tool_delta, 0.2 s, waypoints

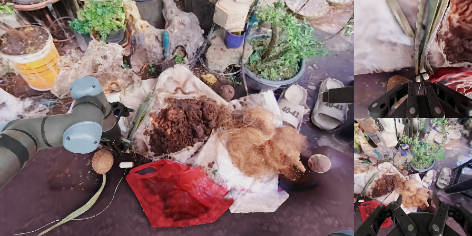R 361 336 225, -1 87 50, 100 -1 4, 88. L -206 708 214, 8 96 -26, 97 -14 -21, 20. Camera 761, 1 89 45, 100 -2 0

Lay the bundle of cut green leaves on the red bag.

L500500505500500500499
